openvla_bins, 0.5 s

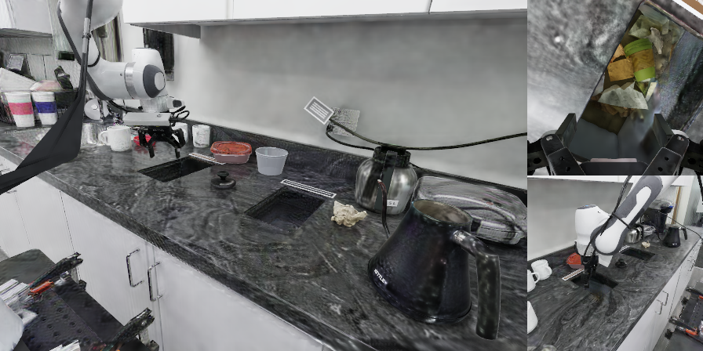R -346 -63 921, -1 89 46, 100 4 -5, 88. Camera 335, 7 -93 -36

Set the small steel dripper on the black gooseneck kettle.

84 112 122 126 105 120 254
